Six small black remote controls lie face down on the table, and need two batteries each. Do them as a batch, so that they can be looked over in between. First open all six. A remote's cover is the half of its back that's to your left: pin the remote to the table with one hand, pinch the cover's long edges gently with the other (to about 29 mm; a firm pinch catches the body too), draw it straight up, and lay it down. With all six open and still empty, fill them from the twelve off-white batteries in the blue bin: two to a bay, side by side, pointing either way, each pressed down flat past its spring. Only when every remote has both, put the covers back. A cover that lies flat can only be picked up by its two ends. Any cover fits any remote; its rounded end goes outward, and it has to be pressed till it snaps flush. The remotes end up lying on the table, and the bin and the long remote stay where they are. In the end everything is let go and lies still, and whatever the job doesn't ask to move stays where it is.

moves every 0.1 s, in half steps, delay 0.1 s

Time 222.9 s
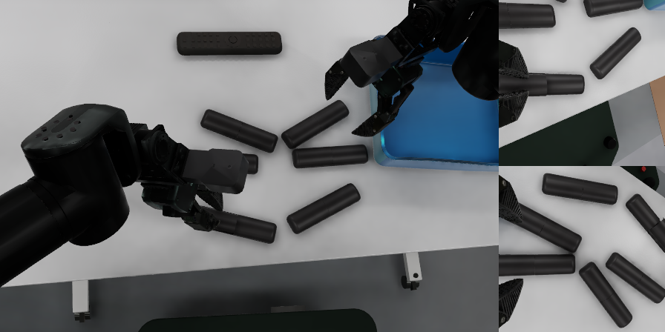C569 R567701342475595483445500583069e632614287 L516708299548587490480500402016e438618242

L500518500
L496518497
L494518497
L489524492
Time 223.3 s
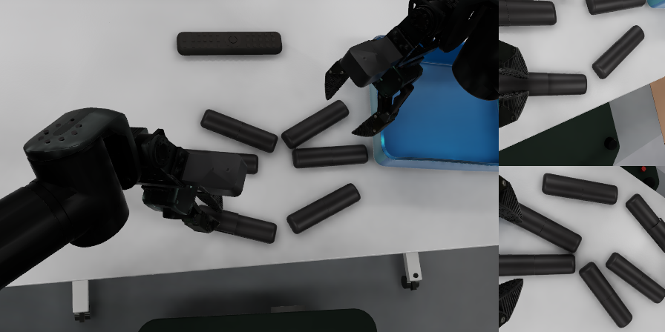C569 R567701342475595483445500583069e632614287 L517711299549587490479501402016e439620242

L485528490
L487520490
L487518490
L495504495
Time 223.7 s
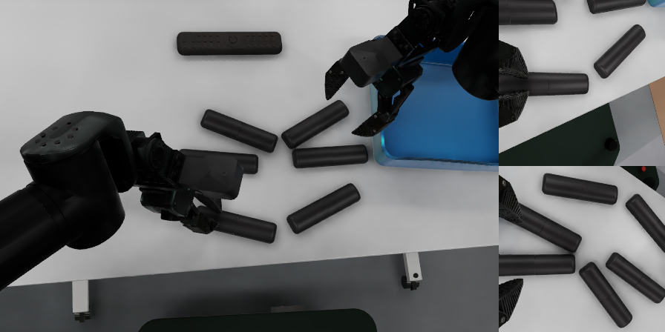C569 R567701342475595483445500583069e632614287 L516712299550586491479502402016e438620241

L502490502
L484466500497498504540
L466442499500500500540
L449438502502500500540
